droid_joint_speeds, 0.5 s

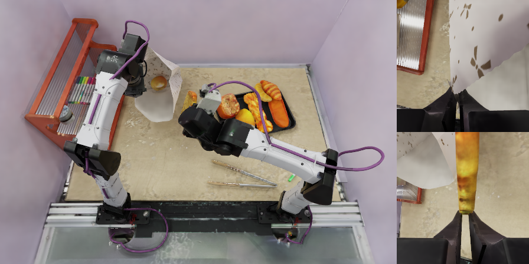R joints 67 91 93 -43 38 59, 246 55 291, 79 30 -53, 4 -90 -44, 8. L joints -17 103 124 -85 -19 -20, 363 243 294, 49 20 -85, 17 -98 -13, 4. Camera -155 24 977, 47 -1 -88, -1 -100 0

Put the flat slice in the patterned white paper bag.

[0.12, 0.43, 0.74, -0.39, 0.04, 0.25, 1.00, 0.00, 0.00, 0.00, 0.00, 0.00, 0.00, 1.00]
